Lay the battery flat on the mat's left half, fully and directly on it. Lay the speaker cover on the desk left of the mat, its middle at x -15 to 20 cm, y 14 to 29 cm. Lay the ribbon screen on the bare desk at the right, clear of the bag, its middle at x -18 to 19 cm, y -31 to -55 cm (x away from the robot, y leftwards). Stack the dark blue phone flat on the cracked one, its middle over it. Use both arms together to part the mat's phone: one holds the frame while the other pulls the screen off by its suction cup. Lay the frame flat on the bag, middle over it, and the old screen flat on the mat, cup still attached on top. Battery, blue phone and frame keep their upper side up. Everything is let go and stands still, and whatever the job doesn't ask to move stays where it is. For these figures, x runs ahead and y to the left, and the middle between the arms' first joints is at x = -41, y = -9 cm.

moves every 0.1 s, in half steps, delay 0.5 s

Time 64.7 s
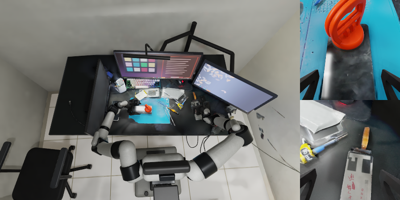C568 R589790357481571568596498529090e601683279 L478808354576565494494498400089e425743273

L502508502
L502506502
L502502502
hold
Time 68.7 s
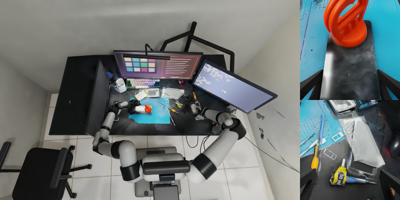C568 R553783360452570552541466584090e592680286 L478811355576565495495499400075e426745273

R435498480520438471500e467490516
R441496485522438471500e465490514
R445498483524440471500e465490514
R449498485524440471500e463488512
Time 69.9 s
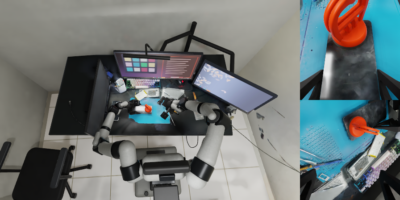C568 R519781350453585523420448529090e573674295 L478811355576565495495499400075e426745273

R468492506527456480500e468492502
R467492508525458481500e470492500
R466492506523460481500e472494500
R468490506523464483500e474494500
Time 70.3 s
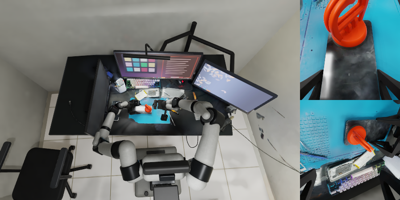C568 R511780350459588523409461486090e567672296 L478811355576565495495499400075e426745273

R473490508521468485500e476494499
R476492507519472487500e478496499
R474490506517474491500e482496499
R477490509516478493500e484496499
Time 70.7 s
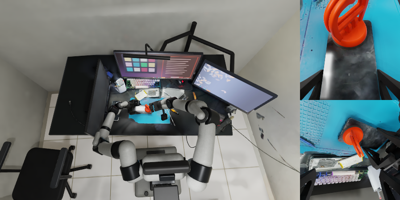C568 R505779350463589526414479454090e561671296 L478811355576565495495499400075e426745273

R482492507512484495500e488498499
R484494505508488496500e490498499
R490496503506494496500e494500500
R494496504e496498500
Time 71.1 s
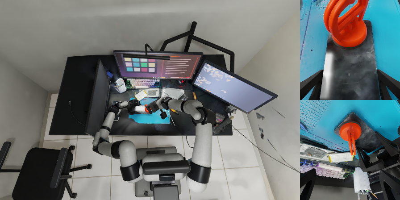C568 R500778351466589530425493435090e557670296 L478811355576565495495499400075e426745273

R498496504
R500498504
R500498506
R500498504
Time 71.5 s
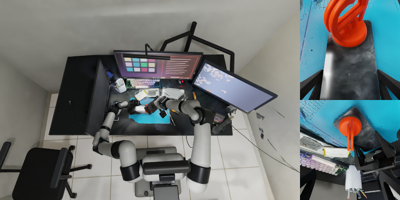C568 R498777351466588532431499428090e555670296 L478811355576565495495499400075e426745273

hold
hold
hold
hold
R494512504500500502460
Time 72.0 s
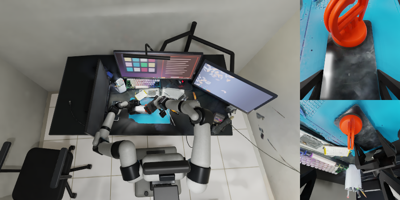C568 R498776352466588533430500428090e555669296 L478811355576565495495499400075e426745273

R492522506500500502460
R492532504500500500467
R494532504500500500487e511532521
R496532504e515534521
R494534502
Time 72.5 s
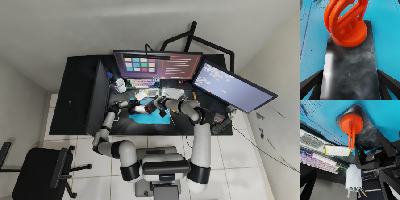C568 R497776352466588533431501428076e555670296 L478811355576565495495499400075e426745273

R504536506
R500534504
R498528498
R498528500e509528515
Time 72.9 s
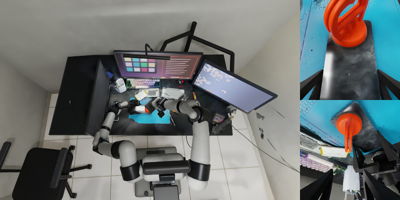C568 R493782353464587534432500427042e554675299 L478811355576565495495499400075e426745273

R500530506e511532515
R498534500
R508536498
R508532500
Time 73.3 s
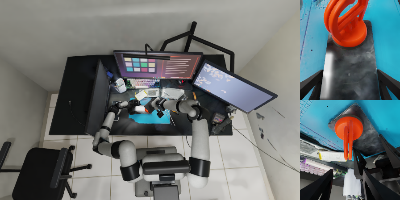C568 R493787353465588533431500428042e555680302 L478811355576565495495499400075e426745273

R506524496
R510524497
R510526501e512522507
R510526501e512524507
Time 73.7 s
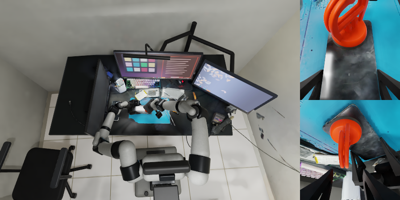C568 R492792355465587534431500428042e555684304 L478811355576565495495499400075e426745273

R504516496
R510506501
R510502503498502498460 L500502500
R510502503498502498460 L500504500
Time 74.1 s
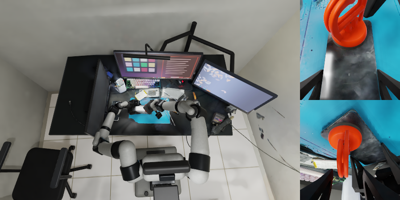C568 R492796355465587534432501427042e555687305 L478811355576565495495499400075e426745273

R508500500498502498473
R500498496498500498489
R498494496498500496490 L498504500
R498492496498500496490 L498506500
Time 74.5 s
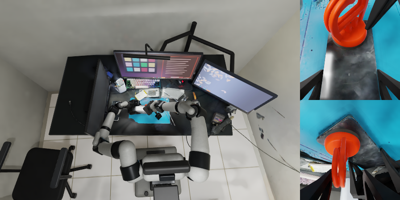C568 R491797354464587533431500427028e556689306 L478811354576565495495499400075e426745273

R498492498 L496508500
R496490498500500496490 L494508500
R494488498498500494490 L492510498
R492488498498500494490 L492512498
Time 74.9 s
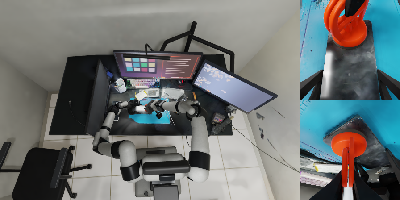C568 R493797355467588534431501428012e556689306 L479811354576564495494499400075e426745273

R490488497498500494490 L492512500
R490488497498500494490 L492512498
R490490497 L490512497
R490492497498500496490 L492510498
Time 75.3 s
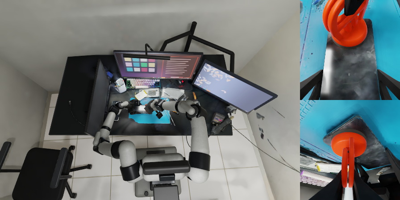C568 R493796355470589534430504428012e555688306 L480810355577564495493500400075e426745274

R490490497 L494510498
R490490495498500496490 L494510498
R490490497498500496490 L496508498
R490490497498500496490 L496508498
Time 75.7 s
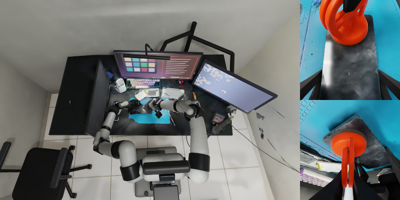C568 R493794355474590534431507428012e553686305 L480810355577564495493500400075e426745274

R490490497498500496490 L496508498
R490490497500500496490 L496508498
R490490495498500496490 L496506498
R490488499498500496490 L496506498
